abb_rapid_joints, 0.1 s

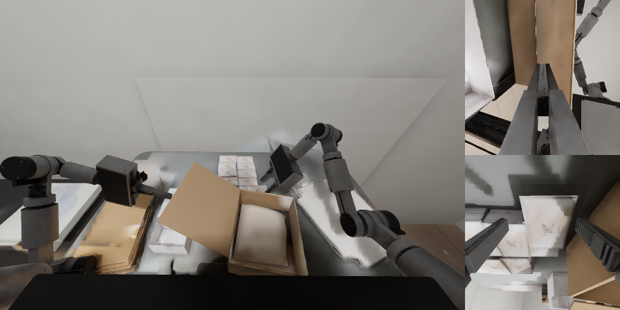R joints 155 -92 -92 -54 31 114 103, 577 -135 51, 0 45 -89, -100 -6 -3, 65. L joints -112 -78 83 -118 -94 108 -50, 424 198 190, -7 -94 -33, 0 -33 94, 0. Torso joints 644. Base. Head 0 40. Camera 140 1 590, 76 0 -64, 1 -100 0
T_ROB_R: MoveAbsJ [155.5,-91.8,-92.2,-53.7,31.1,114.2,102.9], vmax, fine, tool0;
T_ROB_R: g_MoveTo 64.8;
T_ROB_L: MoveAbsJ [-111.9,-78.1,82.9,-117.9,-94.5,108.0,-50.0], vmax, fine, tool0;
T_ROB_L: g_MoveTo 0.0;
Set_torso [643.6];
Set_base [0.0,0.0,0.0];
Set_head [0.0,39.9];

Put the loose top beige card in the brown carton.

T_ROB_R: MoveAbsJ [155.2,-91.7,-92.2,-53.4,31.2,114.2,102.8], vmax, fine, tool0;
T_ROB_R: g_MoveTo 64.6;
Set_base [-0.1,0.0,0.0];
